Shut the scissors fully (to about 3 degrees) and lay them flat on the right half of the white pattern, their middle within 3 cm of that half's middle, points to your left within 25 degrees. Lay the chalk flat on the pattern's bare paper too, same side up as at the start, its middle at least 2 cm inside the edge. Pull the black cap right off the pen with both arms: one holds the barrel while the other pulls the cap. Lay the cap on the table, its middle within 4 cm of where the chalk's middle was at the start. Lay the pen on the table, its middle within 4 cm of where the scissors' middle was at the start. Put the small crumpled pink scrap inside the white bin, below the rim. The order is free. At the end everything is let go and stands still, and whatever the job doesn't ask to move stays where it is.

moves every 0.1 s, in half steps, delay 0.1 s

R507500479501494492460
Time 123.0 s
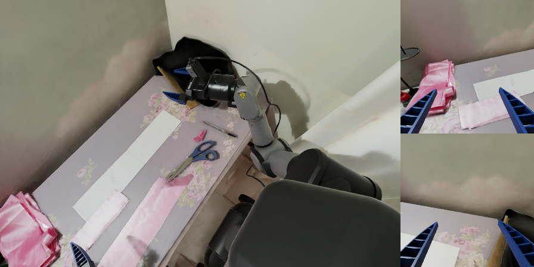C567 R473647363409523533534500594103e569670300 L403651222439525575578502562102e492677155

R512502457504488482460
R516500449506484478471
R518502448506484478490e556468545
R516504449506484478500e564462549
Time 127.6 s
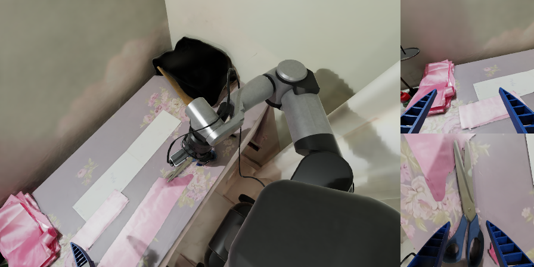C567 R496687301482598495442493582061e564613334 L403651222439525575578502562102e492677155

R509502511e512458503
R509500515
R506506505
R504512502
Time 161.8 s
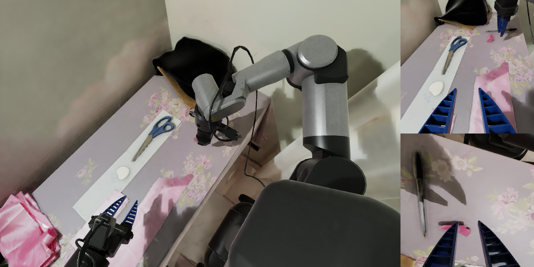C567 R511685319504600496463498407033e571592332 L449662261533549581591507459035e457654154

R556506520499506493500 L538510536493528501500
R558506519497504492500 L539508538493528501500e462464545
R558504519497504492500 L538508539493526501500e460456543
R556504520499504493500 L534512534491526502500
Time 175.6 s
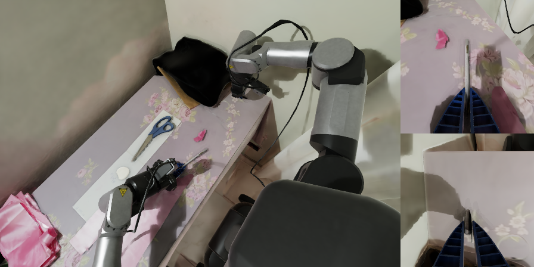C567 R553690376525596508448521417014e583594332 L485693293566558549559500420008e449644195

R500512500
R500514500
R500514500
R501508502
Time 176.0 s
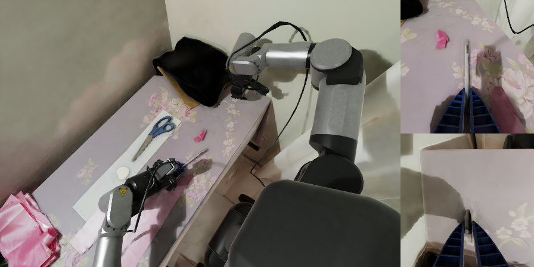C567 R553692376525596508448520417014e583595332 L485693293566558549559500420008e449644195

R500504503
hold
hold
hold
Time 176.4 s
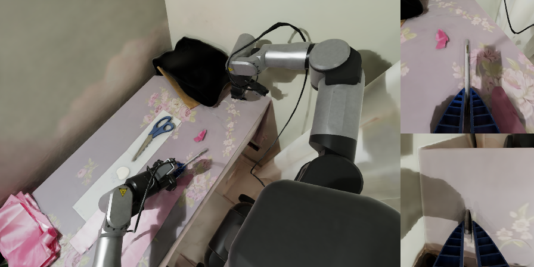C567 R553692376525596508448521417014e583595332 L485693293566558549559500420008e449644195

hold
R500500500500502500518 L500500500500500500518
R500500500500502500518 L500500500500500500518
R500500500500500500514 L497500500500500500513
hold
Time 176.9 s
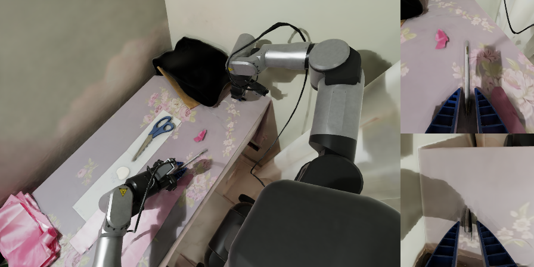C567 R553692376525596508447521418030e583595332 L485693293566557549559500420024e449644195

hold
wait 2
R499476498 L499474498
R499452498 L499450498
R484456489500514503508 L485446487510506510510
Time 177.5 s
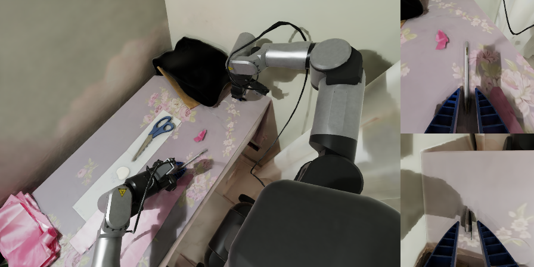C567 R553688376526596508447521418030e583594332 L485689293566558548560499420024e447642193

R472472476499526506508 L474458472518512519510
R464486470499530506505 L466470463520514522506
R461492467499534506500 L469474461522514521500
R459494464499534506500 L468476459522512521500
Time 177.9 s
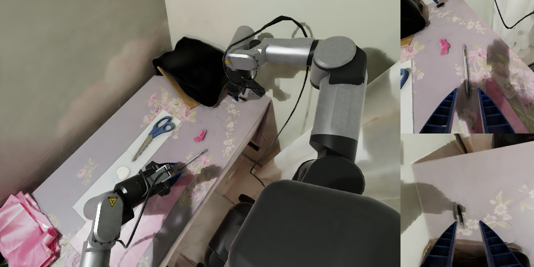C567 R547685370523597501429518432038e582593332 L479682286562560550550520415033e444638186

R459494464499534506500 L465476459522514521500
R461494462499534506500 L465476459523514523500e498500448
R462496464499534506500 L468476459522512521500e499502447
R461496462499532506500 L468476459522514521500
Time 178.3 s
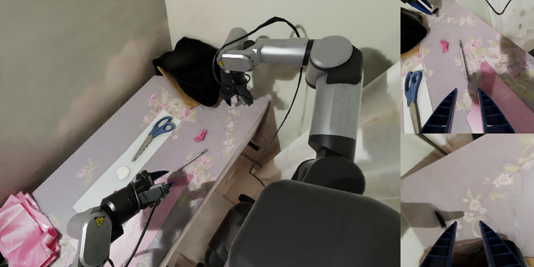C567 R540684362519598495412515454038e580593332 L472677278557562554536541416033e443636175

R461496462499532506500 L465478459523514523500
R459498464498534507500 L465476459522512521500
R460500465498534507500 L465476459522512521500
R460502465499534506500 L468476459522514521500
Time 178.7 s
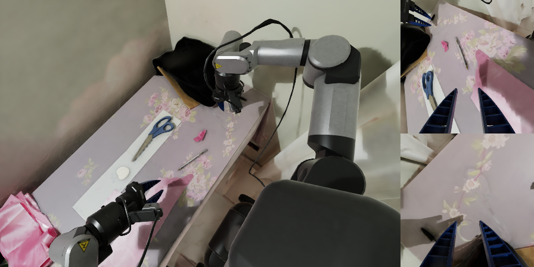C567 R532684355513599490403511479038e578593332 L464672270552562559518560422033e443634165

R459502464499534506500 L468476459520514522500
R459502464499532506500 L468476459520514522500
R459502464499532506500 L468476459522514521500e514502456
R461504462498534507500 L467476457522512521500e517504456
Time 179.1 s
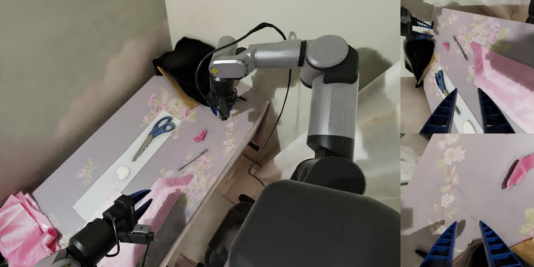C567 R524685347507599487400508506038e577592332 L457668261549561563497573431033e445633156

R461506462498534507500 L465476459522512521500
R462506464499534506500 L468476459522512521500
R462506464499532506500 L469478461520512520500
R477504477500518503500 L480488475511508511500
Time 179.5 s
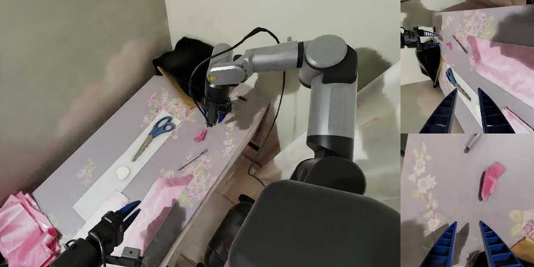C567 R516686340499599485405503532038e576592332 L451663253545558568478581445033e447633149

R481504482500516503500 L491496492
R477504480501522504500
R477504477500518503500
R486502485500510503500
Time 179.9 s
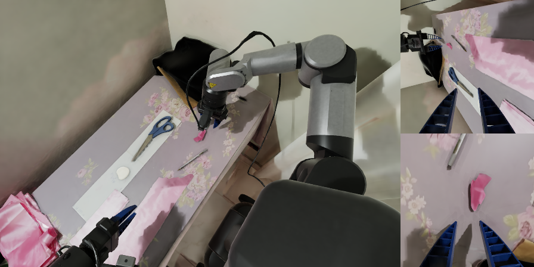C567 R512687336495599485411502545038e575592332 L449662252545558568477581446033e448633147

R487502490500508503500
R490502490500510503500
R489502489501510502500 Le499488496
R490500490501508502500 Le498488494
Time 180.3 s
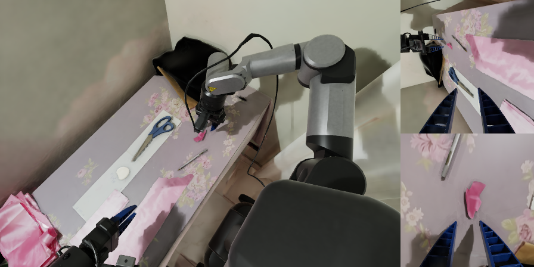C567 R510688334492599486414501551038e575592332 L450662252545557568477582447033e448632147

R488500491500508503500
R489502493498508501500
R491502492500508500500
R492500493
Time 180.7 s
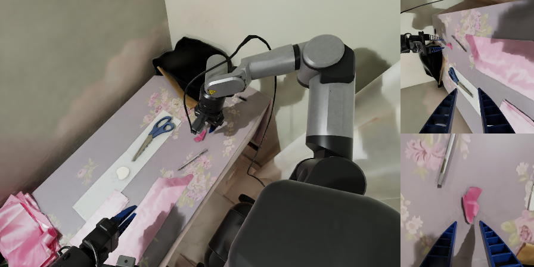C567 R509688332491599486418501557038e574592332 L450662252545558568477581447033e448631147

R495498496
hold
hold
hold
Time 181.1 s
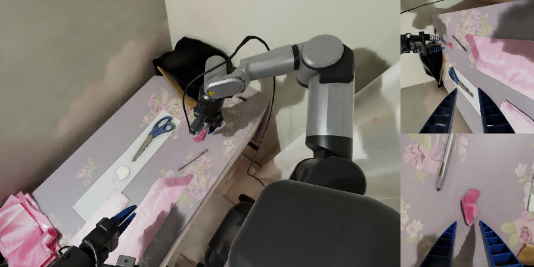C567 R508688332491599486418500557038e574592333 L450662252545557568477581447033e448631147

R498506501501502502500
R498512504501504502500
R502512503
R502512503499504498500
R500514503
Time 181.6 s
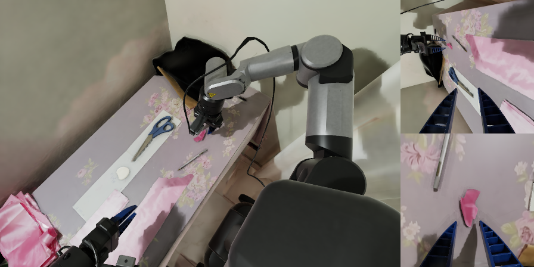C567 R508690332490599486419500559038e574593333 L450662252545557568477581447033e448631147

R501514502
R501514502
R501514502
R501510502
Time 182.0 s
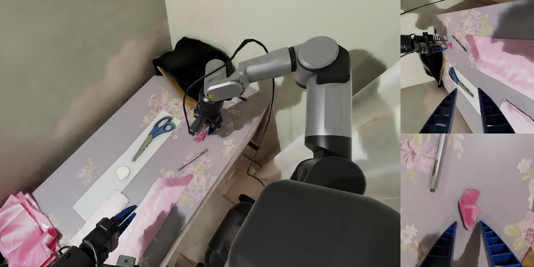C567 R508692332490599486419500559038e573594333 L450662252545557568477581447033e448631147

R501508502
R500506503
R500506500
R500508500
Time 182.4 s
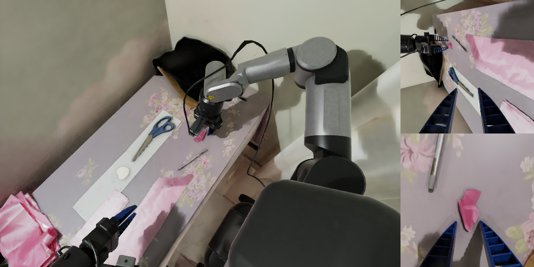C567 R508694332490599486419500559038e572594333 L450662252545557568477581447033e448631147

R500508500
R500500500
hold
R500498500
hold
R500500500
hold
R500500500500500500462
R501500502500500500462
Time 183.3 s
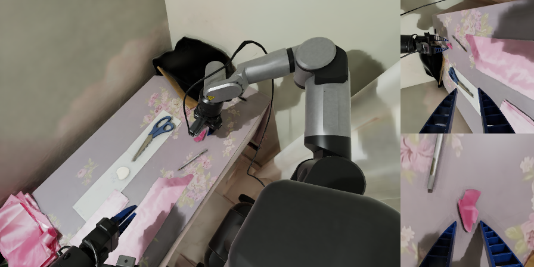C567 R508694332490599486419500559025e572594333 L450662252545557568477581447033e448631147

R501500502500500500476
R500500500500500500490
R500500500500500500490
R500500500500500500490
R500486500
R500472500
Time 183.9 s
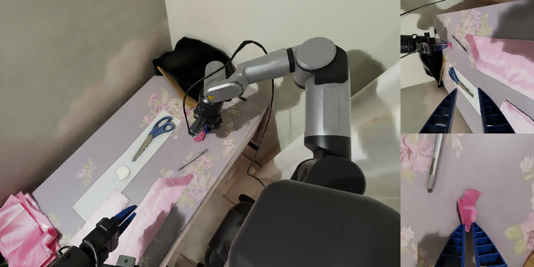C567 R508693332491599486419501559011e573594333 L450662252545557568477581447033e448631147

R498458501
R498452501
R497468500
R497488500
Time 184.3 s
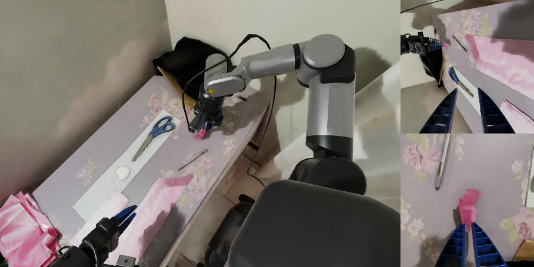C567 R508685333490599486419500559011e574592332 L450662252545557568477581447033e448631147

hold
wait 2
R486494483497498502491
R474490467492496506491
R466488456492496509491
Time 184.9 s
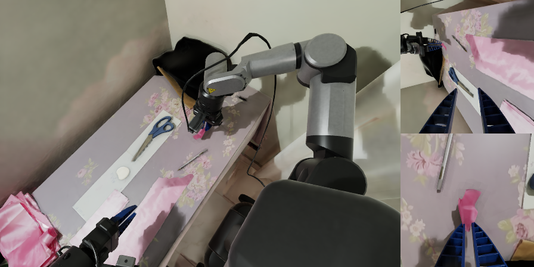C567 R506684329489598483419500559011e574591332 L450662252545557568477581447033e448631147

R466488456492496509491
R464486454491494507491
R464488457491494507491
R464488457492496509491
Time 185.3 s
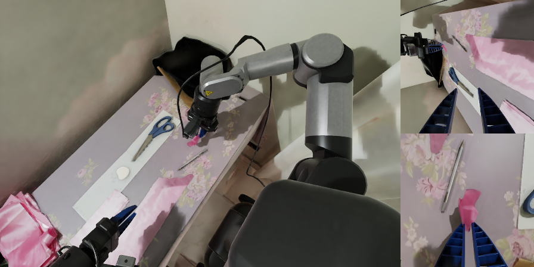C567 R499682320484596476417500556011e572591332 L450662252545557568477581447033e448631147

R464488457492496509491
R464490454492494509491
R464490454492494509491
R467492455491494507491e485518504
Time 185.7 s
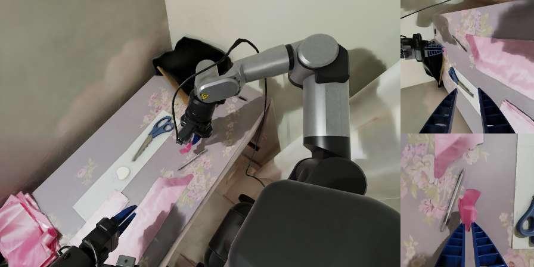C567 R492679311479593470416498554011e569592332 L450662252545557568477581447033e448631147

R467492455491496507491e485520504
R467494455489496509491
R464494454489494509491
R466494456491496507491
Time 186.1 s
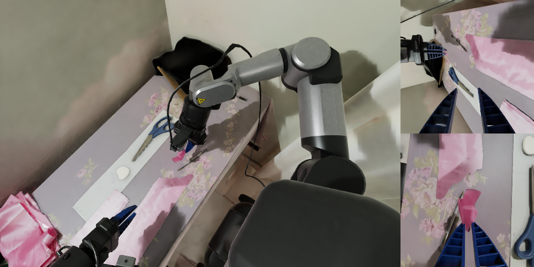C567 R485678302475589463414497551011e565595333 L450662252545557568477581447034e448631147

R466494456491496507491
R467496455491496507491
R466496456492496509491
R464496454491496507491
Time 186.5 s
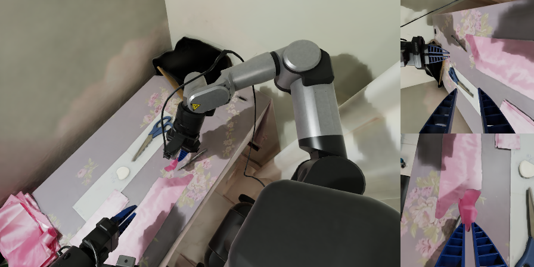C567 R478676294471585457413495549011e561597333 L450662252545557568477581447034e448631147

R466496453491496507491 Le499490496
R466496456492496509491 Le499490496
R466496456491494507491e477528500
R464498454489494509491e476532498
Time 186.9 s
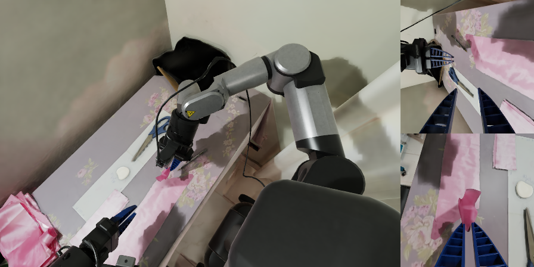C567 R472675284468581450412494546011e556600332 L450662252545558568477581447034e447630146

R464500454489496509491
R467500455491496507491
R467498455491496507491
R466500456491496507491 L510508513
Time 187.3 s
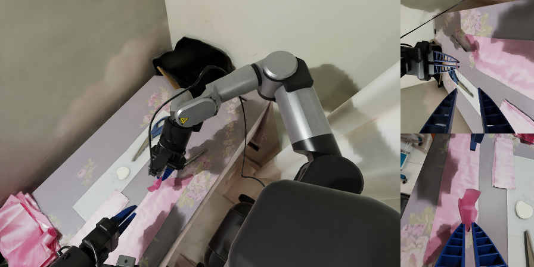C567 R465675275465575444411492544011e551605331 L450662252545557568477581447034e447630147

R466500456491496507491 L520516525
R479500473494498505491 L526522533
R494500492 L525522532
L516512521
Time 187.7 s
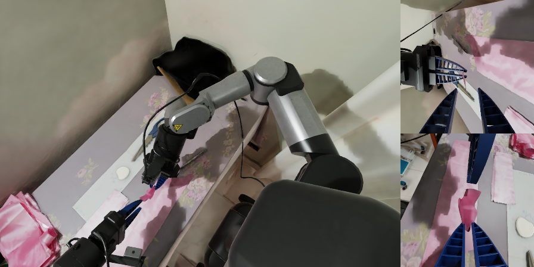C567 R461675269464571440410491543011e548607330 L454666258545558568477581447034e447632149

L512512516
L512514519
L514514517
L510508513
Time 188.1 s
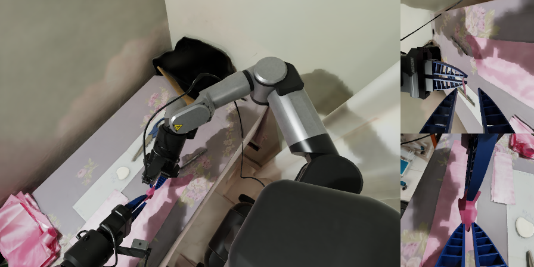C567 R461675269464571440410491543011e548607330 L456669261545558568477581447034e447634152

L507508509
L507508509
L507508509
L507508509
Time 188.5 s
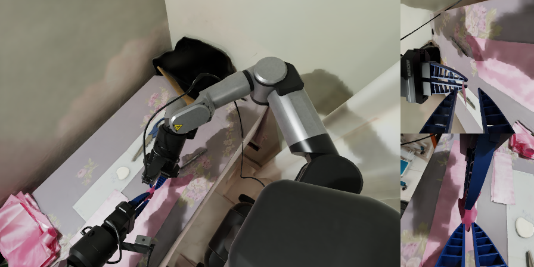C567 R461675269464571440410491543011e548607330 L457670263545558568477581447034e446636153

L506508511
L506506511
L502504506500498500466
L501502502500498500466
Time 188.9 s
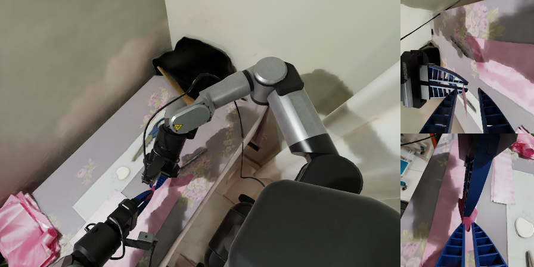C567 R461675270464571440410491543011e548607330 L458671265545557568477581447020e446636154

L502502499500500500481
L499506496499500498494
L499506496499500498495
L498506497497500500495
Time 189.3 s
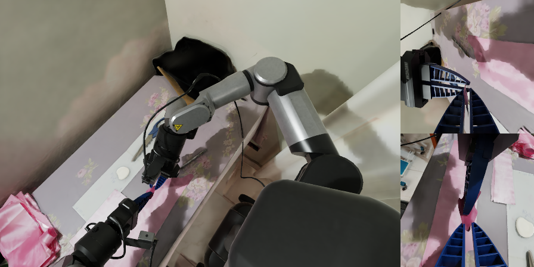C567 R461675269464571440410491543010e548607330 L458671265545557569477582447006e446636154

L498504497
L499504498
L500506497
L500506497
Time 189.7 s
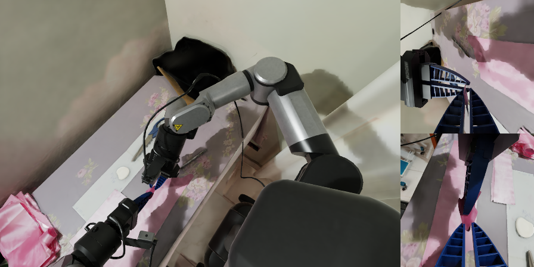C567 R461675270464571440410491543010e548607330 L458671265545557569478582447006e446636154

L499506498
L499506498
L500504497
L500504497
R500500500500500500520 L500504497
R500500500500500500520 L500504497
R500500500500500500515 L499502498
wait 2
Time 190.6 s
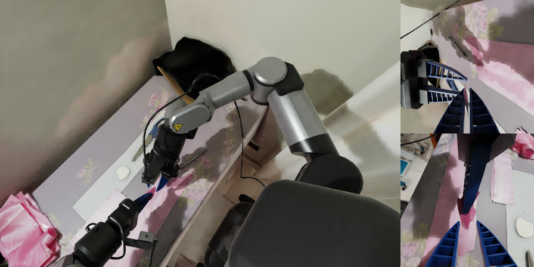C567 R461675270464571440410490543029e548607331 L458672264545558568477581446006e446636153

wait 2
R508484514 L489488486501498507495
R516468528 L479476470498496514495
R521452537 L476480463495494516495
R524446537 L479486466494494515495
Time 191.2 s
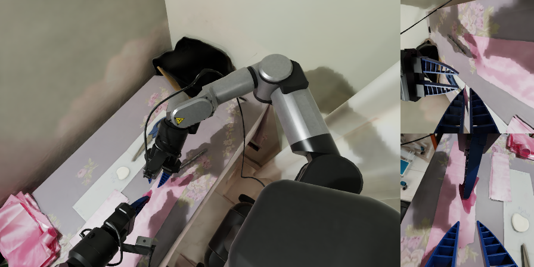C567 R463669274464571440410491543029e552605331 L455668260539562568472578444006e447631149

R521448534 L481492469494496512495
R520446532 L476494463497496515495
R520442532 L472498454495494519495
R510462523 L484502469496496511495
